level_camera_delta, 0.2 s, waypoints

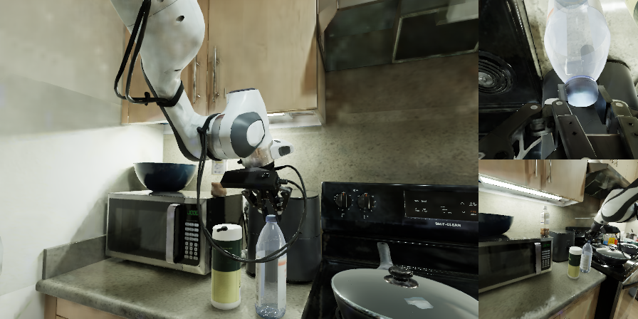R 91 112 719, 26 87 41, -86 1 51, 33. Camera 364, 0 -6 100, 100 -2 0

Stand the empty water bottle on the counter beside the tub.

R500507501502502500529
